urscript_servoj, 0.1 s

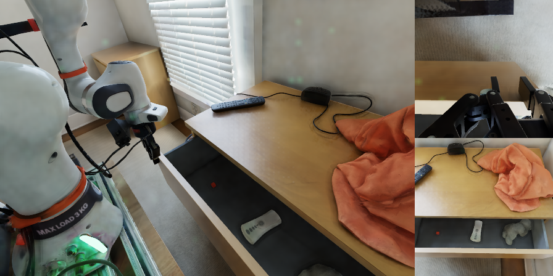R joints 45 20 2 -163 28 179 20, 228 198 -53, -9 -4 -100, 2 100 -4, 31. Camera 123 -396 432, 40 68 -61, 79 -60 -16
servoj([0.7902, 0.3467, 0.0265, -2.8476, 0.4889, 3.1212, 0.3446])
rq_move(166)

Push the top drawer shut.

servoj([1.1261, 0.4876, -0.2647, -2.7873, 0.5139, 3.3799, 0.4106])
rq_move(168)
